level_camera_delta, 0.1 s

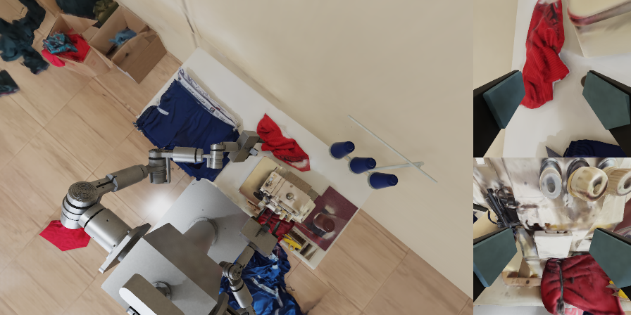R 154 1167 -147, 56 46 69, 78 0 -63, 82. L 104 1226 189, 65 75 12, -47 52 -71, 66. Camera 1308, 0 99 11, 100 0 0

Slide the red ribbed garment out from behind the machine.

R500500500500500500500 L503499499501501499501
